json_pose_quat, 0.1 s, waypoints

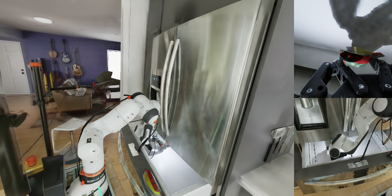R 674 158 -137, 80 -25 -54, 17 97 -19, 61. Camera -84 -608 594, 54 80 -25, 83 -55 7
{"arm": {"position": [0.674, 0.158, -0.137], "rotation": [0.460, 0.030, 0.878, -0.126], "gripper": 0.061}}

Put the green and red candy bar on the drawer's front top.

{"arm": {"position": [0.678, 0.193, -0.143], "rotation": [0.423, -0.008, 0.897, -0.128], "gripper": 0.020}}
